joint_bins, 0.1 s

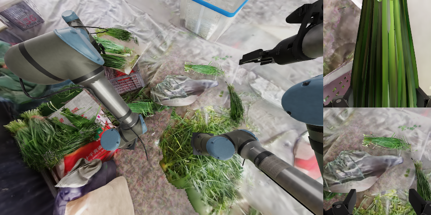R joints -72 -55 -112 -78 84 14, 376 -350 616, 47 2 -88, 4 -100 0, 88. L joints -56 -125 -78 -69 90 -47, 652 583 297, -1 1 -100, 99 -16 -1, 87. Camera 51 9 946, 28 4 -96, 7 -100 -2

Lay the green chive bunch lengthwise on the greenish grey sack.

128 128 128 128 128 128 255 128 128 128 129 128 128 255
